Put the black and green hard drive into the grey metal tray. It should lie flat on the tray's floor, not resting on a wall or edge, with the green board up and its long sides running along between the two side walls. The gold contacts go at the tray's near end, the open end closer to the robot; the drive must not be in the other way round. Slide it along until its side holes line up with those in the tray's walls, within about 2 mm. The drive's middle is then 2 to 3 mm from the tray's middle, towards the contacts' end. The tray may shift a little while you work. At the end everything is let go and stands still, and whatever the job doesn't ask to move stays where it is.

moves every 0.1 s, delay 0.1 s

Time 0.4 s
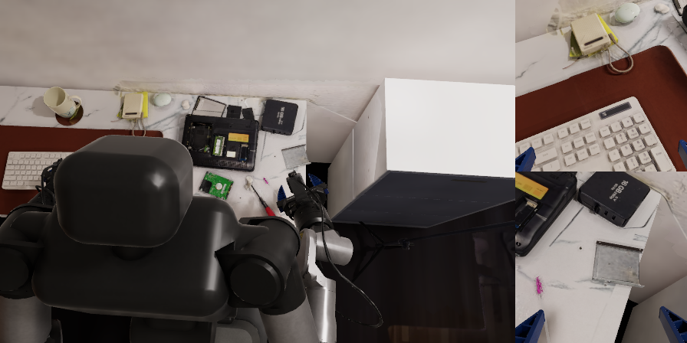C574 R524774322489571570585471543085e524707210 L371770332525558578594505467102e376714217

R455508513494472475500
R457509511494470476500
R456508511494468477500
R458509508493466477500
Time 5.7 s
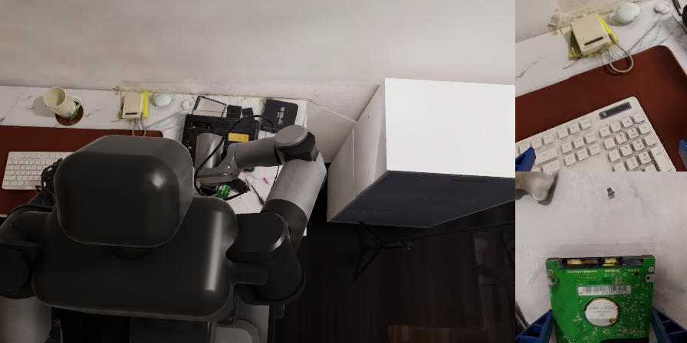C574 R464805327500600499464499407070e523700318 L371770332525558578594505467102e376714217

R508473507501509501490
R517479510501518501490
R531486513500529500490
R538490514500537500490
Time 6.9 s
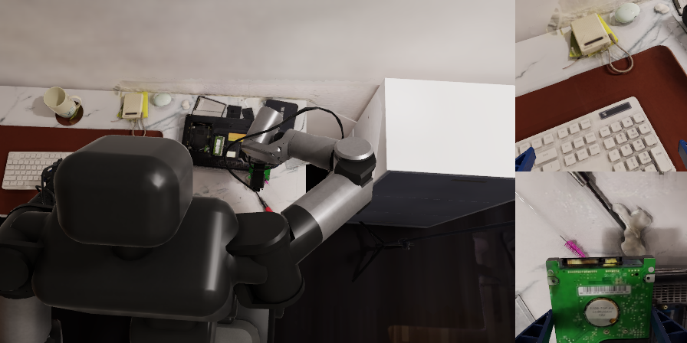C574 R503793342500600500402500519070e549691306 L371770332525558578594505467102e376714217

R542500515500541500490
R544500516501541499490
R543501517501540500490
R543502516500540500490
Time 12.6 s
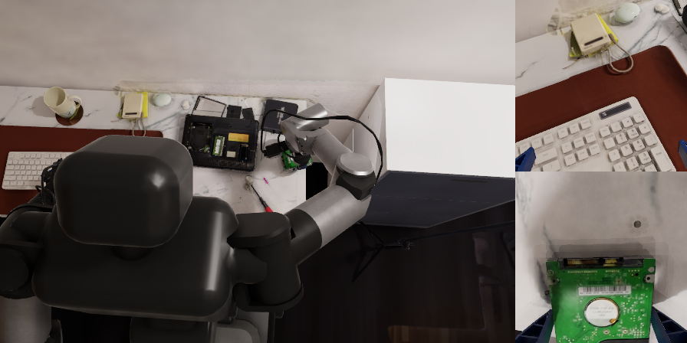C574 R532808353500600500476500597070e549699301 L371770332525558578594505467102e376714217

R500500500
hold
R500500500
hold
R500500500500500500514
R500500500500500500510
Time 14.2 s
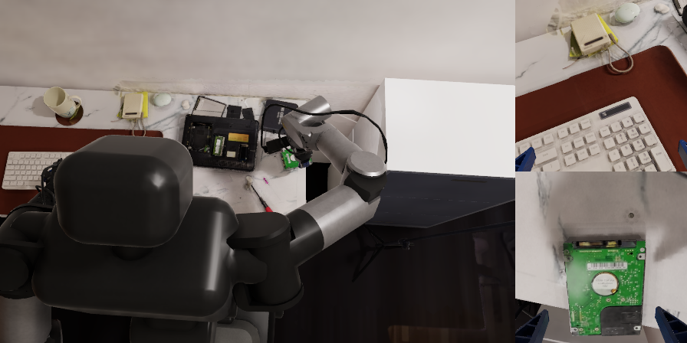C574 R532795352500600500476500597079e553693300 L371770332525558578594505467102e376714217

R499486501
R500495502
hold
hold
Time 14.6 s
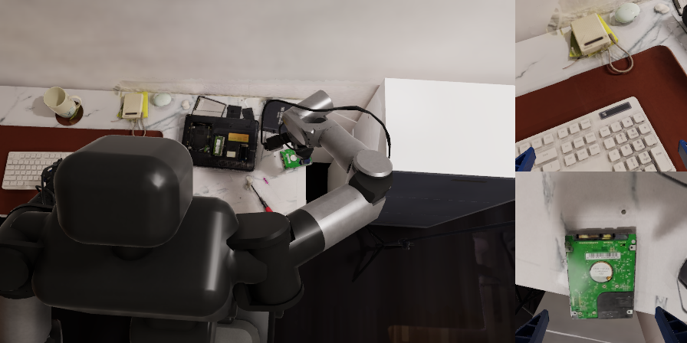C574 R532792353500600500476500597079e555690300 L371770332525558578594505467102e376714217

hold
hold
hold
hold
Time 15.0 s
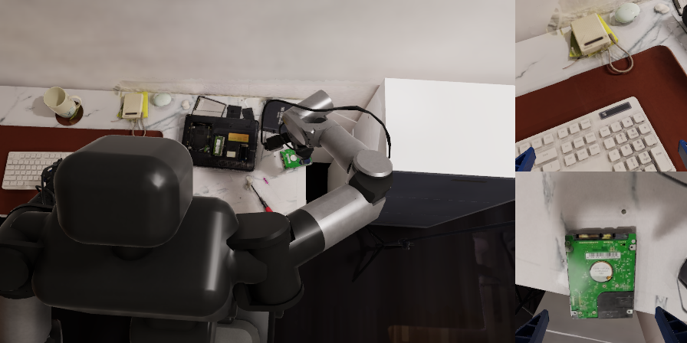C574 R532791353500600500476500597079e555690300 L371770332525558578594505467102e376714217

hold
hold
hold
hold
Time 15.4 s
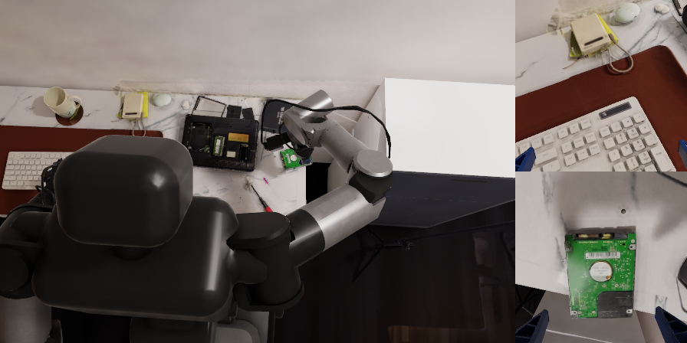C574 R532791353500600500476500597079e555690300 L371770332525558578594505467102e376714217

hold
hold
hold
hold
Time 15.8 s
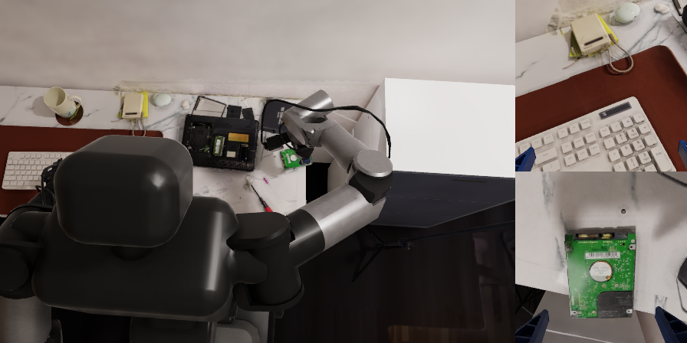C574 R532791353500600500476500597079e555690300 L371770332525558578594505467102e376714217

done
